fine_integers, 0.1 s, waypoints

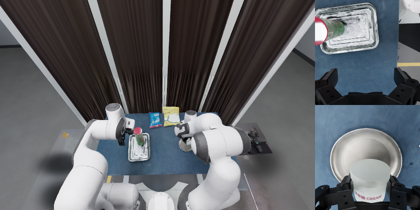R 432 -224 71, -16 -6 -98, 34 -94 0, 44. L 333 254 313, 0 3 -100, -100 1 0, 85. Camera -105 2 1150, 66 3 -75, 1 -100 -3
43207,-22432,7087,30521,5299,-2670,4417,33264,25411,31251,-21935,22240,352,8496

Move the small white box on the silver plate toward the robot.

43207,-22432,6887,30538,5186,-2739,418,33263,25411,31250,-21935,22240,352,8496
